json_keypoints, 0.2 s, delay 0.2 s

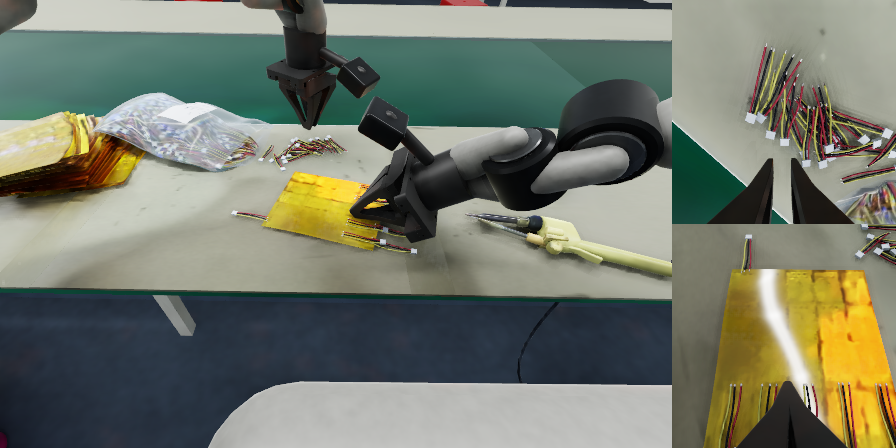R 366 27 14, 21 76 -62, 97 -26 0, 0. L 552 101 37, 1 0 -100, -82 58 0, 11. Base. Camera 62 59 302, 70 0 -72, 1 -100 1
{"right": {"points": [341.3, -63.7, 88.5, 356.6, 30.0, 14.3, 375.9, 24.7, 14.4]}, "left": {"points": [551.0, 100.7, 156.9, 539.1, 109.8, 36.8, 564.3, 91.9, 36.9]}, "base": [0.0, 0.0, 0.000]}

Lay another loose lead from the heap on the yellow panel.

{"right": {"points": [341.5, -63.8, 88.6, 356.8, 29.8, 14.4, 376.1, 24.6, 14.5]}, "left": {"points": [550.7, 101.4, 154.7, 539.0, 110.3, 34.7, 563.9, 92.7, 34.8]}, "base": [-0.1, 0.0, 0.000]}
